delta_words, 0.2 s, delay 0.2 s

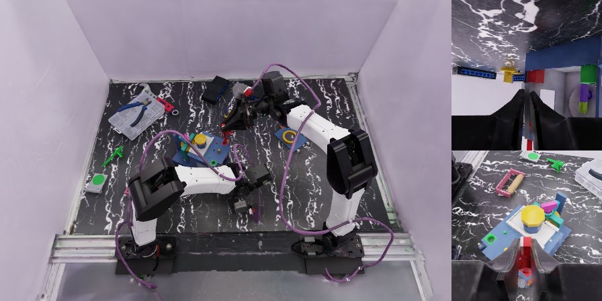R -14 733 515, -96 16 -22, -22 0 97, 11. L 14 892 441, -6 83 56, -97 9 -24, 5. Camera 962, -1 87 50, 100 1 0

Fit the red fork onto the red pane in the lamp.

R close 11 L left 12 down 4 away 4 tipaway 2 tipleft 5 close 5
